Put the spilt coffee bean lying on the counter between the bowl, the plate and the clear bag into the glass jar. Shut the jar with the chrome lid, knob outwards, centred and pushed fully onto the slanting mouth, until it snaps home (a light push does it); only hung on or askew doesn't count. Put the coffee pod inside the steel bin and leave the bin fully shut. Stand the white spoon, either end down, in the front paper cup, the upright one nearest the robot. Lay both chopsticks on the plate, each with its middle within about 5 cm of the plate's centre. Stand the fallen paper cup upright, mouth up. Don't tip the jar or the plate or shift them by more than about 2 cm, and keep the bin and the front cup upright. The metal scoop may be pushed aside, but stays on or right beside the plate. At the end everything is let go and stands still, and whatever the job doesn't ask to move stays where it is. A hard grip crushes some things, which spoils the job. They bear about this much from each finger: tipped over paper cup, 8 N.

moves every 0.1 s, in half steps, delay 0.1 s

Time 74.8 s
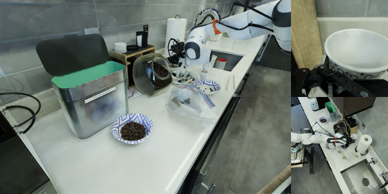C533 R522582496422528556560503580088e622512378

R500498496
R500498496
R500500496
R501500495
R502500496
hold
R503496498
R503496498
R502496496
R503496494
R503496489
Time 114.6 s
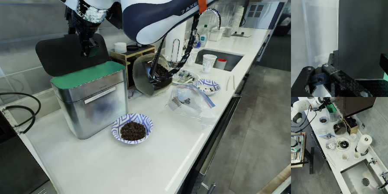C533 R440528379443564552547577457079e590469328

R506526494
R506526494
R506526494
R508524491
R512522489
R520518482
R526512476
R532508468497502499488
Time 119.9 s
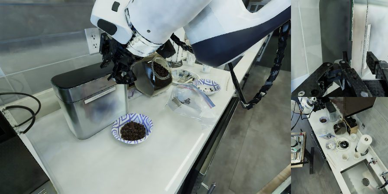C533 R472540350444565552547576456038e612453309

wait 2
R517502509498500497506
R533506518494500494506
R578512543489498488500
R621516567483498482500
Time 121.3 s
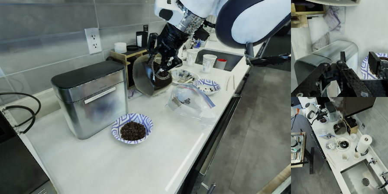C533 R510547377461586534561552440045e629449304

R677526576471494473500
R653536590469494474500
R630546603469494474500
R595556625469494474500
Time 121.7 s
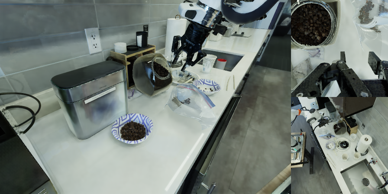C533 R534551390472593523566536434045e637449306

R566570644471494473500
R544582661471494470500
R531590671472496468500
R520600652476496470500
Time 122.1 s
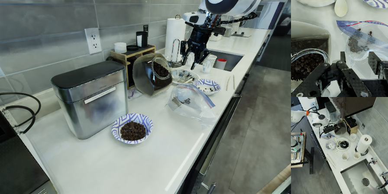C533 R550560411483598505570516431045e625452317

R516608632481496474500
R509594587487496482500
R504572551491496489500
R502538524493498495500
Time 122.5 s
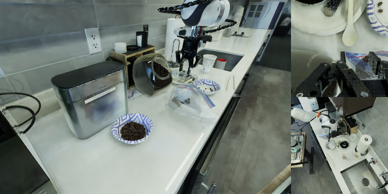C533 R552575428494600497572502430045e604461330

R501508509495498499500
R505492504
R508488502
R511490498
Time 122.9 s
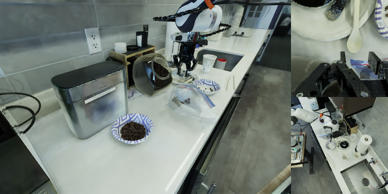C533 R551579430496600497572500431045e600465333

R512492498
R511494498
R505494497
R502496496
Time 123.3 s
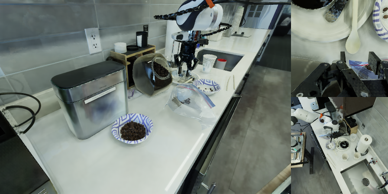C533 R552579431496600495573499431045e600465334

R499496494
R497496495
R500496496
hold
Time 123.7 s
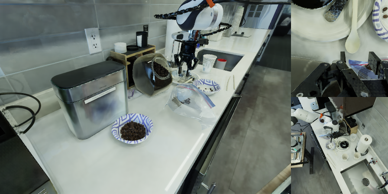C533 R552578431496600495573499431045e600465334

hold
hold
R503502498
R503504498
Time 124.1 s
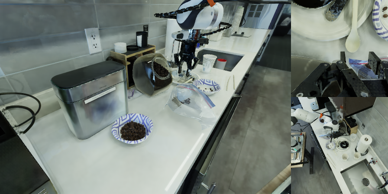C533 R552578431496600495573500431045e601465334

R502504496
hold
hold
hold
hold
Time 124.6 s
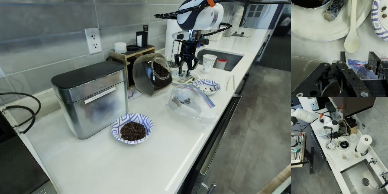C533 R553578430496600494573499431045e601465334

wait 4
R498514501503500501500
R500526500505498501500
R500558496511496503500
R499584491515496505500
R498590489512496505500
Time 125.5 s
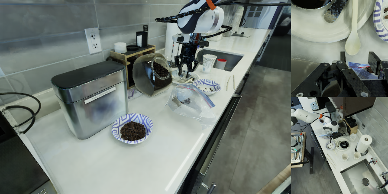C533 R553582430495600498573502432045e601465334

R499586494508496502500
R497574502
R495564512
R496552516
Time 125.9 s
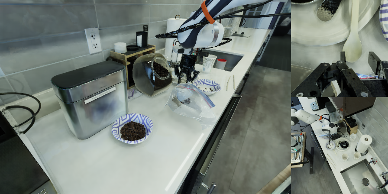C533 R552593427493600502573506432045e599466334

R498542517
R498530517
R497520515
R496514516501498502460
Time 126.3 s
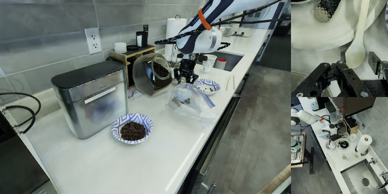C533 R553598427493600502573506432045e597468336

R496512516501498502460
R497512515500498500460
R497512515500498500470
R496512514500498500480
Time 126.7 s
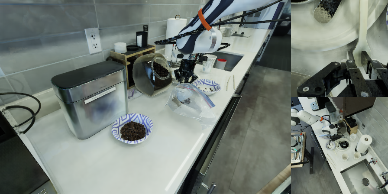C533 R552598428493600502574507433015e597468336

R497512511500498500489
R502516508499500498494
R501516506501500497494
R503516505501500497494
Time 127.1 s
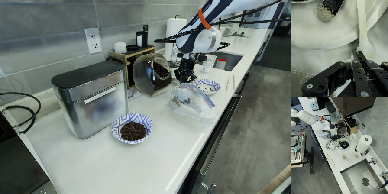C533 R552597428492600502574508433006e597468336

R503516505
R503516505
R503516505
R503516505
R503516505
R503516505
R503516505
R503516505
R503516505
R503516505
R503516505
R503516505
R503516505
R503516505
R503516505
R503516505
R503516505
R503512505
R503506505
R503502505501500497538
R503498505501500497538
R503496505501500497536
R501492506501500497526
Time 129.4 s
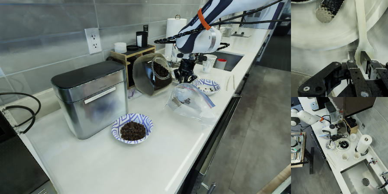C533 R552598428492600502574507433018e597468337

R500484504501500497516
R500480504501500497506
R501476502
R504472500
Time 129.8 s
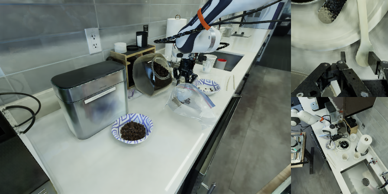C533 R551597429492600503574508433044e597468337

R507460496
R509448495
R514434488496494493500
R519424480493490492500
